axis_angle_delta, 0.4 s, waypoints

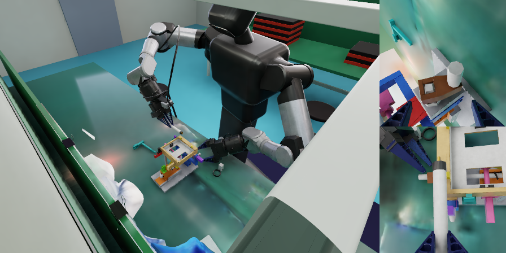R 326 -96 207, -27 54 -80, 96 24 -16, 13. L 230 28 53, 69 -54 -48, -12 57 -81, 62. Camera 644 618 871, -39 -65 -65, -86 51 0

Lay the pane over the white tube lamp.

right position: 2.2 6.1 0.3; rotation: -0.64 -0.75 -0.15 3.7; gripper: 0.0
left position: -0.9 3.8 1.8; rotation: -0.45 0.36 0.82 8.6; gripper: 2.8
